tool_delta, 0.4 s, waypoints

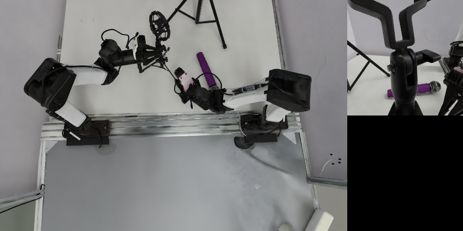R 17 889 346, -59 49 65, -74 -1 -67, 9. L -62 774 428, 98 3 18, 18 -3 -98, 17. Camera 990, 0 98 22, 100 0 0

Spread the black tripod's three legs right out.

R503499500501502499499 L500499500500500500483
